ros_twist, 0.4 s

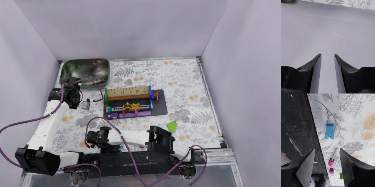R 76 84 53, -1 0 -100, 100 -7 -1, 51. L 295 381 241, 33 51 -80, -94 17 -28, 26. Camera -81 -27 966, 48 -3 -88, -4 -100 1

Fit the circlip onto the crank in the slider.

right_twist: {linear: {x: 0.000, y: 0.000, z: -0.001}, angular: {x: 0.00, y: 0.00, z: 0.00}}
right_gripper: {position: 0.052}
left_twist: {linear: {x: 0.000, y: 0.001, z: 0.001}, angular: {x: -0.01, y: 0.00, z: -0.01}}
left_gripper: {position: 0.026}
